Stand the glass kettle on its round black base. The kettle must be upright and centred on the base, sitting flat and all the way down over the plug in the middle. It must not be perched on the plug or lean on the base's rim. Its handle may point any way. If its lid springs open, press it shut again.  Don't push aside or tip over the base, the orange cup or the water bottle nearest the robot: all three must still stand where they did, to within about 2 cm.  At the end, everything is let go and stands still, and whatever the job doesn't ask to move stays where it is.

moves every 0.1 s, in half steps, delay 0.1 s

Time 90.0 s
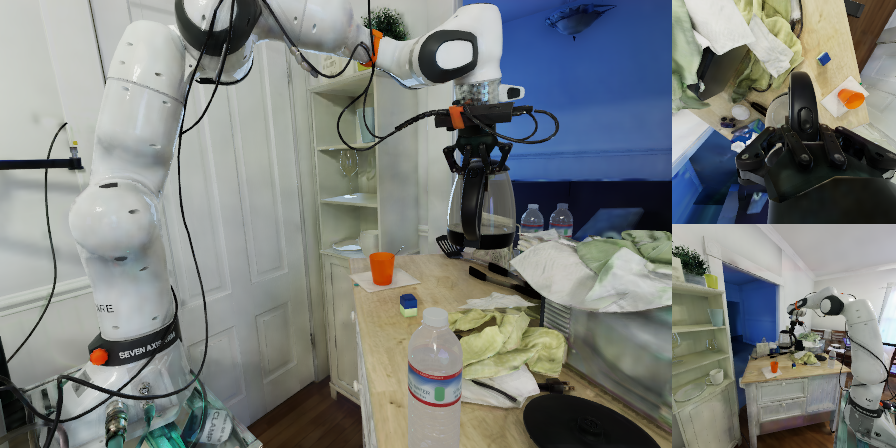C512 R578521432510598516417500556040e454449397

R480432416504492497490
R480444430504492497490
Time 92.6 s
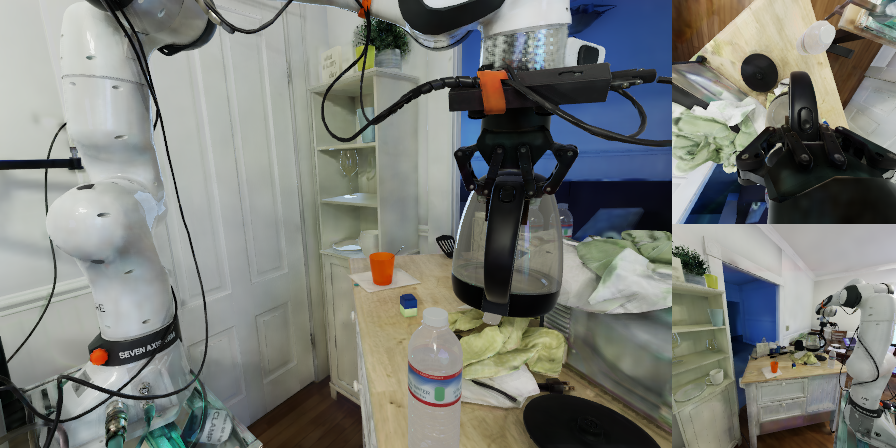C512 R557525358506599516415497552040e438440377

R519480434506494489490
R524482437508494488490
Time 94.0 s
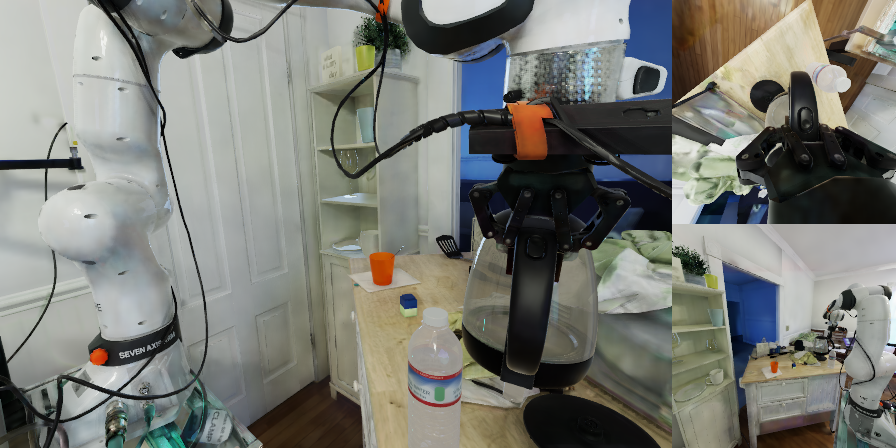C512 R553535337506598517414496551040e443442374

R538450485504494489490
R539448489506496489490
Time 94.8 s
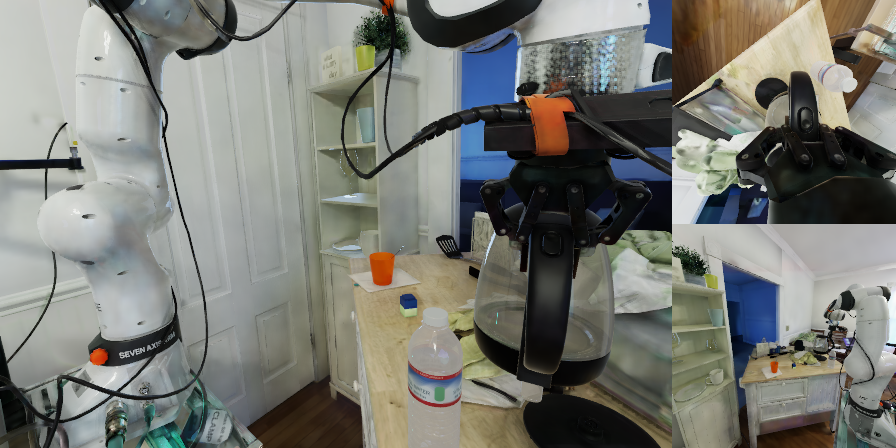C512 R556533335509598519414499550040e445443374

R510478500
R504490501
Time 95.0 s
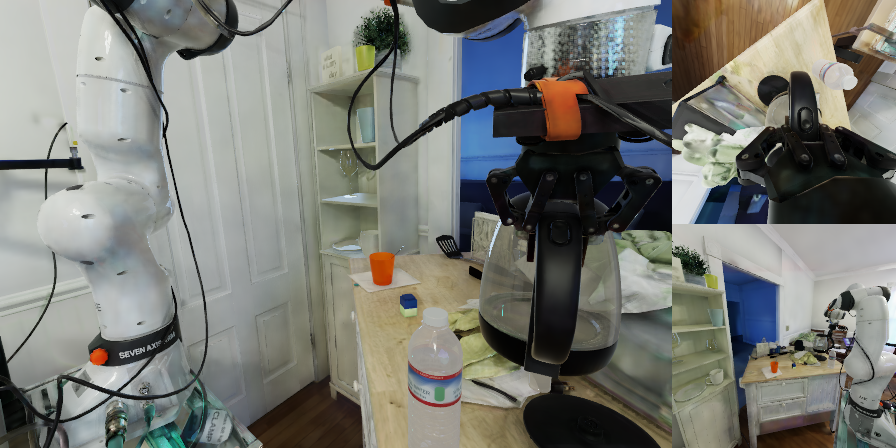C512 R558530335511597520413499549040e445443373

hold
R498504500
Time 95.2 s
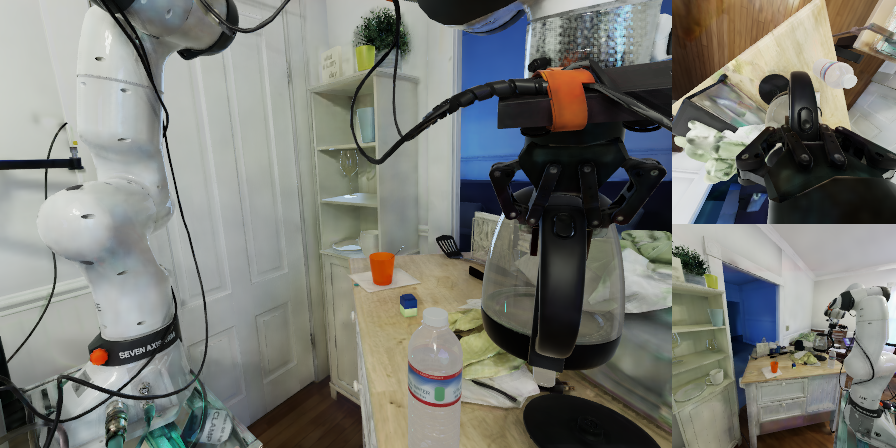C512 R558528335511597520413500549040e445443373

R498504500
hold
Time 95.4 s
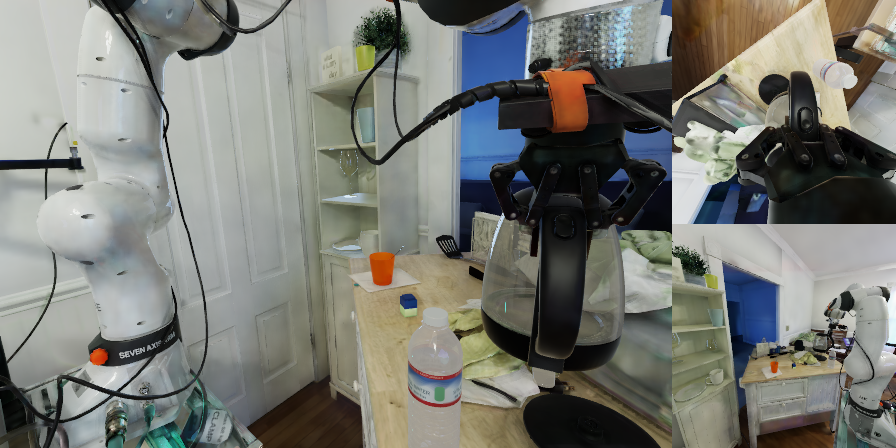C512 R558529335510597520413499549040e445443373

hold
hold
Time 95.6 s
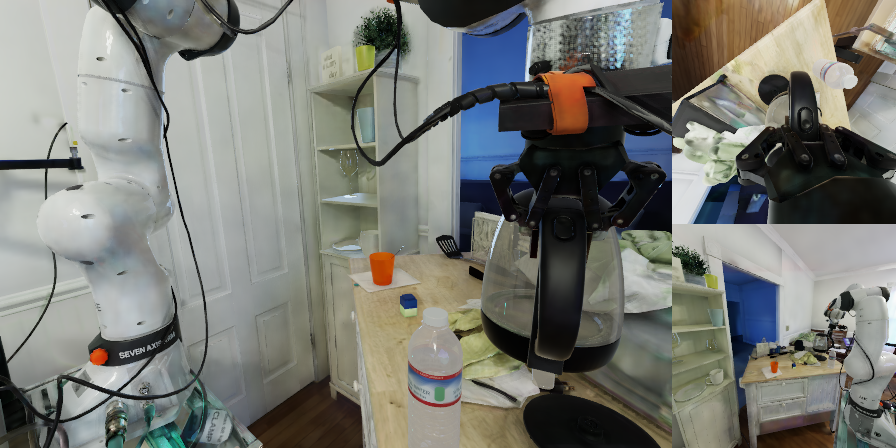C512 R558529335510597520413499549040e446443373

hold
R508510488
R517520479
R530536460
R543550446500498500490
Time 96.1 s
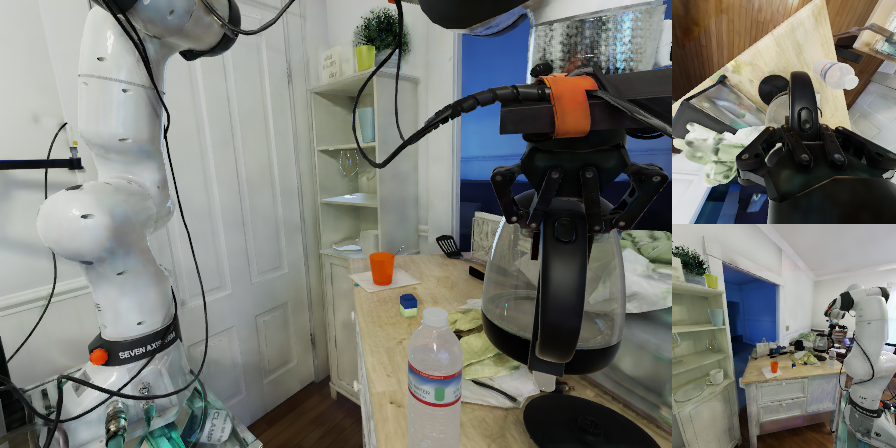C512 R559530334510597520413499549040e447444373

R550564437
R554572436
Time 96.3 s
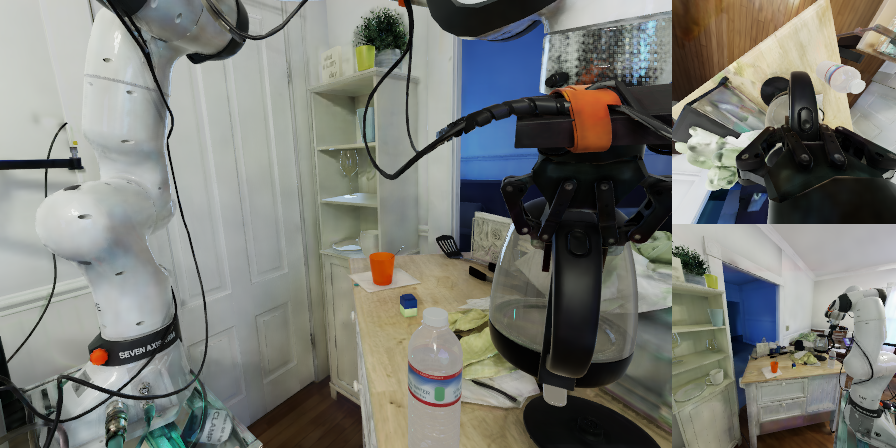C512 R561533330511597521413499549040e450446372

R548578449
R540576463
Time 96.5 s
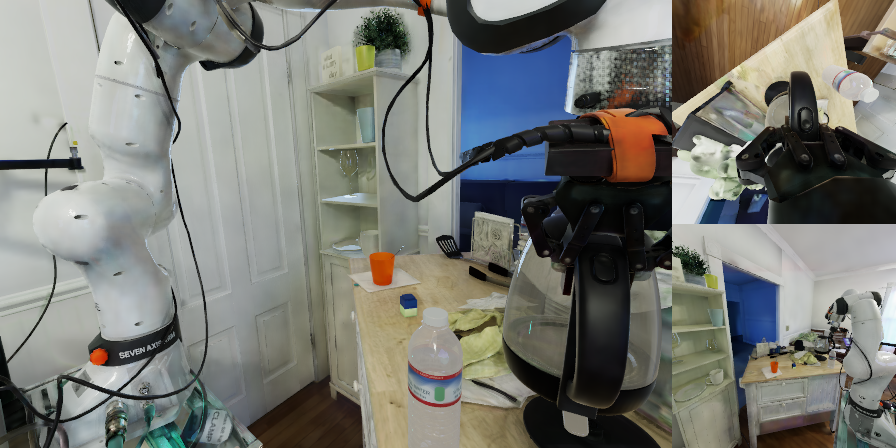C512 R563538326510597521413499549040e455449371

R531558478
R524548486
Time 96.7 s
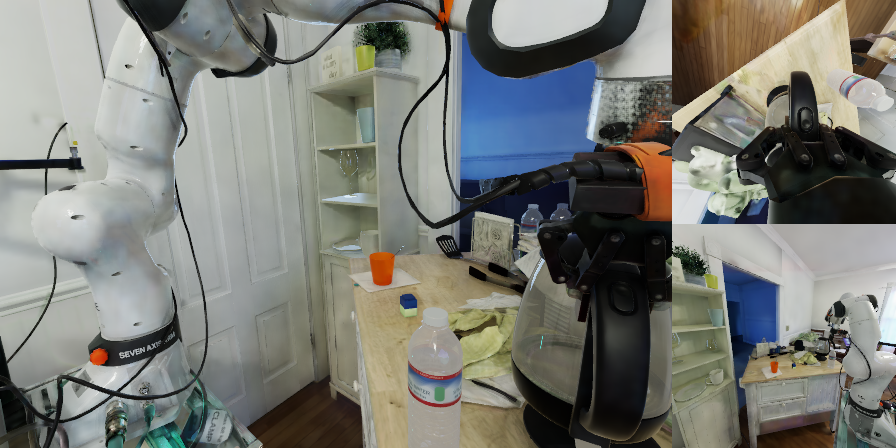C512 R565544323509597521413497549040e460452371

R519538491
R515534493
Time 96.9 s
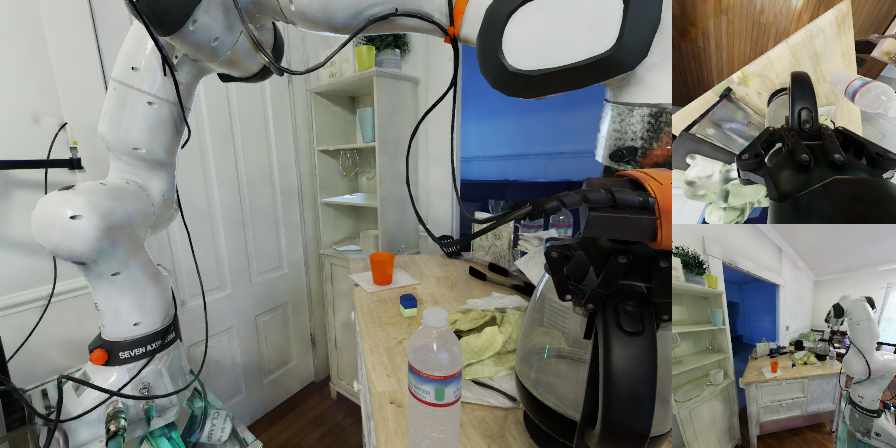C512 R566548323508597521412497548040e462454370

R511524494
R509524494
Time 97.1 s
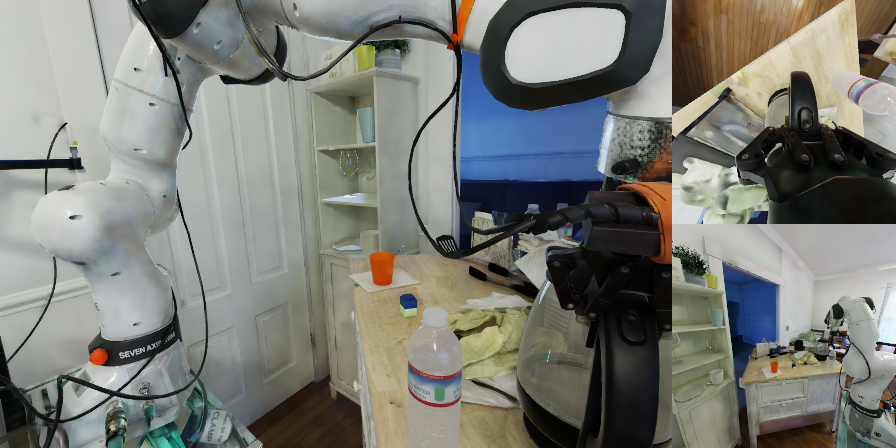C512 R567550323508597521412497548040e463454370

R507522495
R505524495
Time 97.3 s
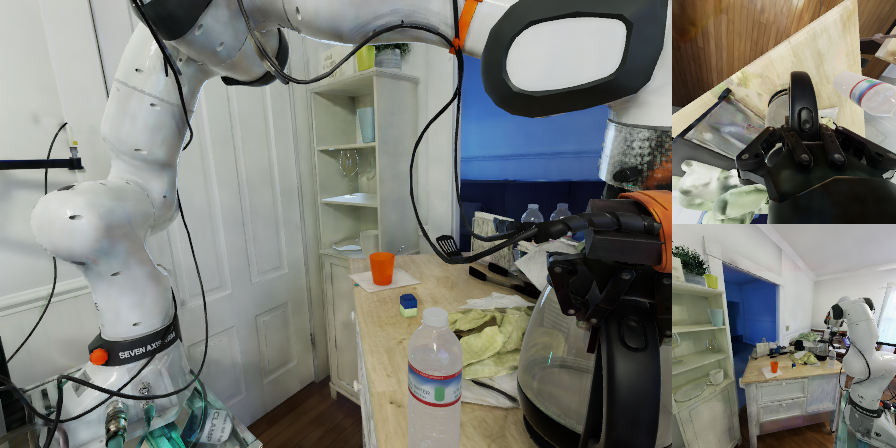C512 R567551323508597521412497548040e464455370

R505526495
R504528497
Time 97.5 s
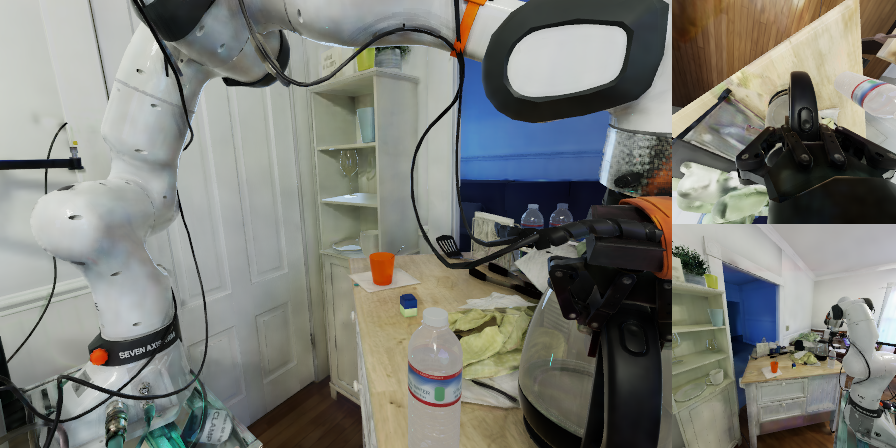C512 R567552322508597521412497548040e464455370

R504528497
R502522498
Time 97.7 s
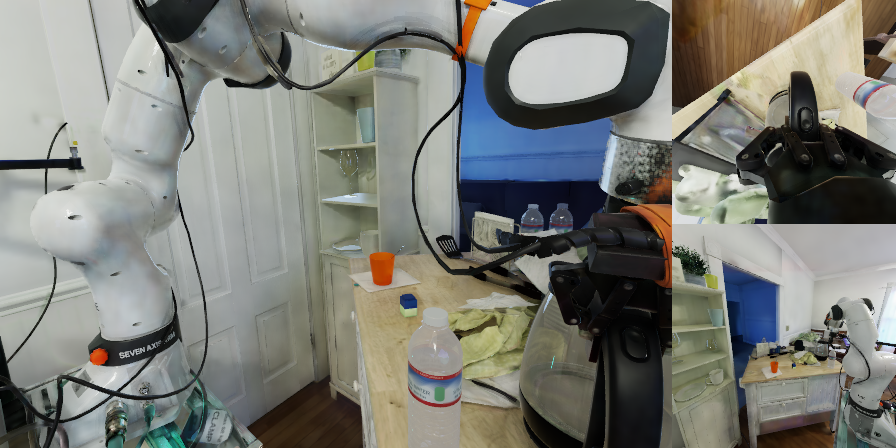C512 R568554322508597521412497548040e465456370

R500516498
R500512498
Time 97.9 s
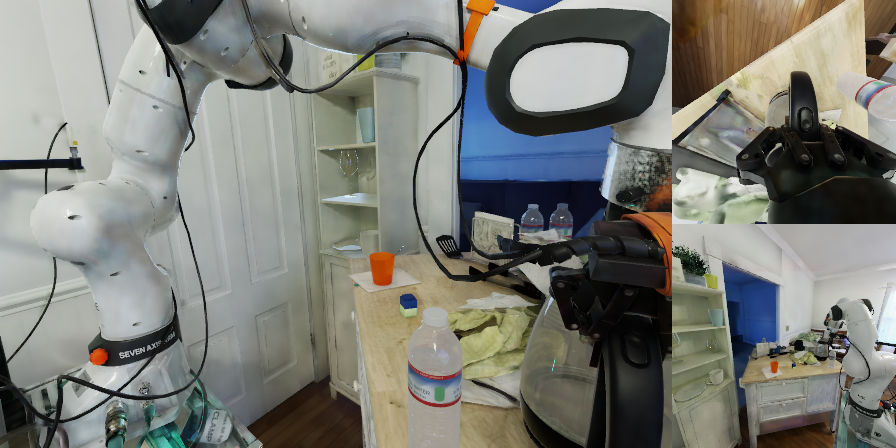C512 R568555322508598521412497548040e465456370

R500508498
R500508498
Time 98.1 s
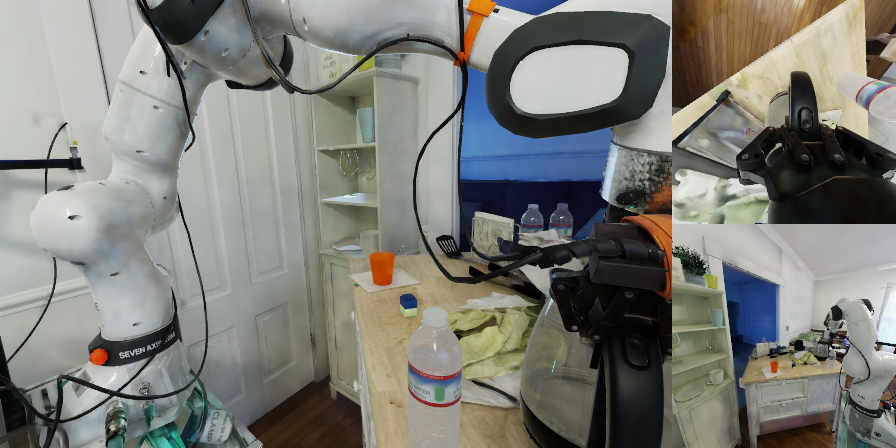C512 R568555322508598521412497548040e465456370

R500508498
R498508500
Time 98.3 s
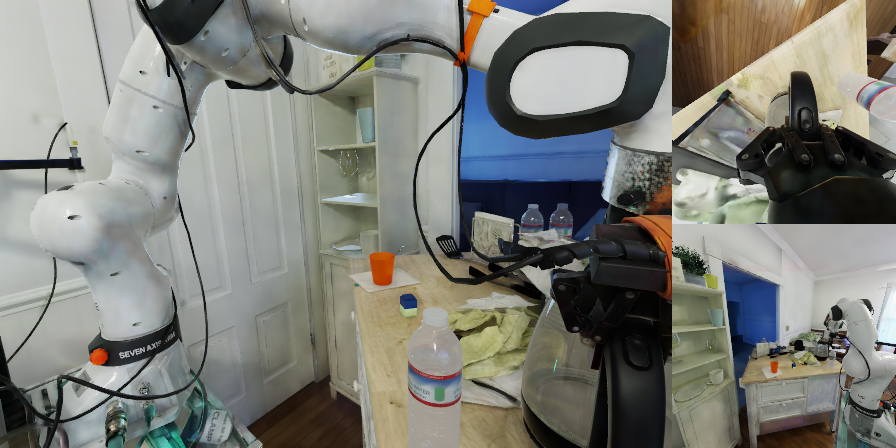C512 R568555322509598520412498548040e465456370

R494506503
R494502503
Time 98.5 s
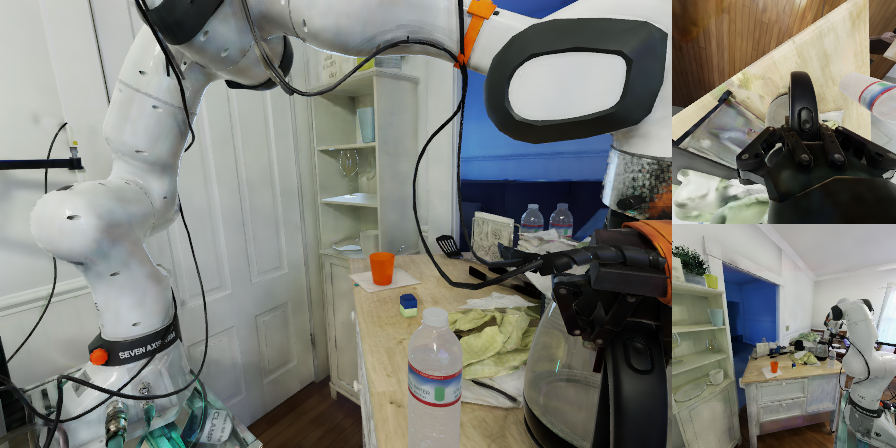C512 R568556322510597520412499548040e465456369

R494502503
R494502503
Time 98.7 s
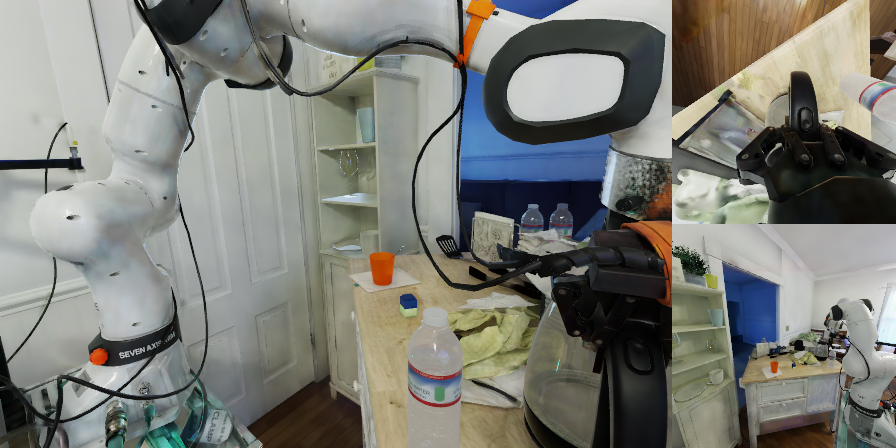C512 R568556322510597520412499548040e465456369

R496500503
R496500501
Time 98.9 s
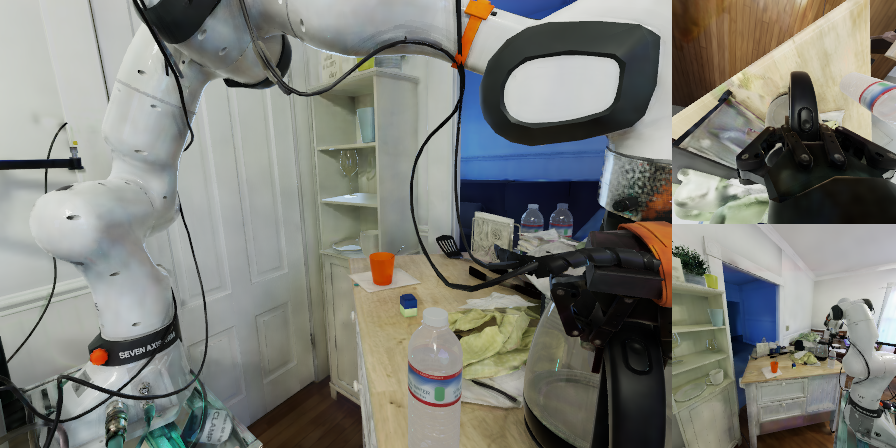C512 R568556322510597520413499548040e465456369

hold
hold
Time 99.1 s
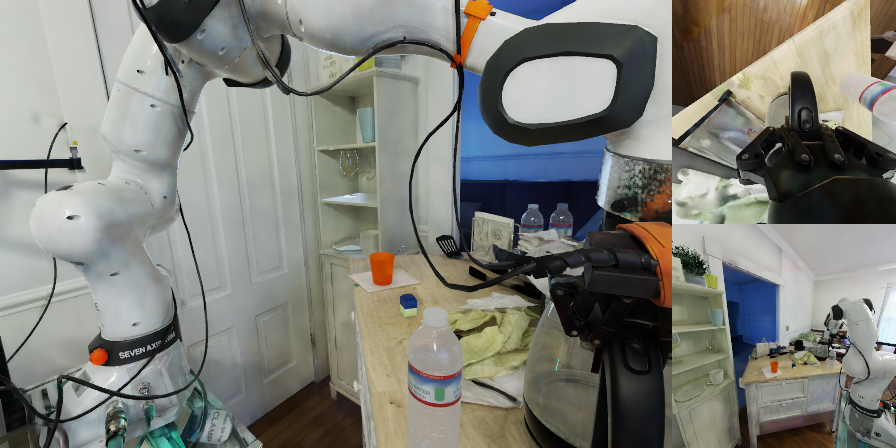C512 R568556322511597520413500549040e464456369

hold
R496500501500498500531
R496500501500498500531
